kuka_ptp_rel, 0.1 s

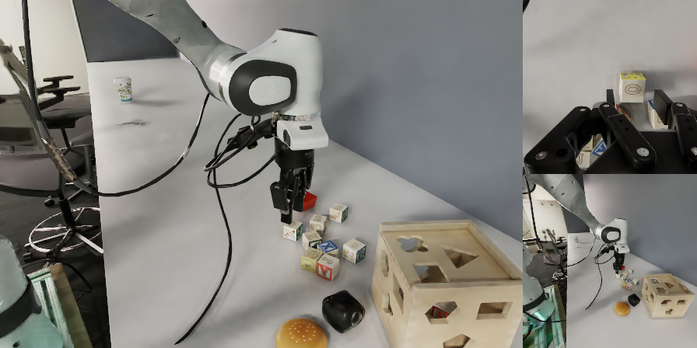R joints -13 7 1 -130 0 137 57, 513 -106 62, -2 1 -100, 92 38 -2, 47. Camera 110 -574 458, 52 73 -45, 81 -59 -4

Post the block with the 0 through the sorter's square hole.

PTP_REL {A1 -0.01, A2 0.35, A3 0.00, A4 -0.09, A5 -0.02, A6 0.44, A7 0.01}
GRIP(45.8)
